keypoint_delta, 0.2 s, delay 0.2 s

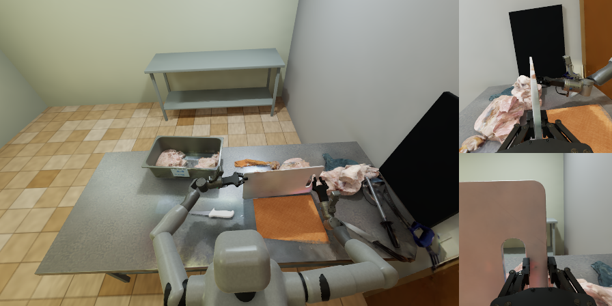R 494 944 678, -7 -30 95, 100 1 8, 25. L 66 873 645, 98 -17 7, 8 5 -100, 9. Camera 1123, -2 72 69, 100 3 0

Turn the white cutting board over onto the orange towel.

R500501500505498500495498500 L500500500500500509501500492
